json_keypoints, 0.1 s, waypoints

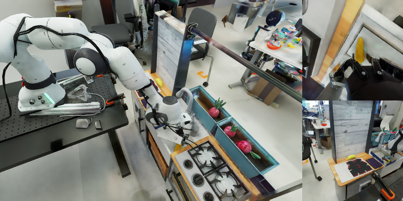R 600 -393 -67, 16 -22 -96, -59 76 -27, 47. Camera 272 -754 811, 25 63 -74, 93 -38 0
{"arm": {"points": [580.1, -366.8, 48.4, 619.6, -418.3, -58.0, 580.1, -366.9, -76.3]}}

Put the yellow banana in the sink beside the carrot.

{"arm": {"points": [566.1, -351.8, 98.9, 605.1, -401.6, -8.6, 565.1, -350.0, -25.8]}}
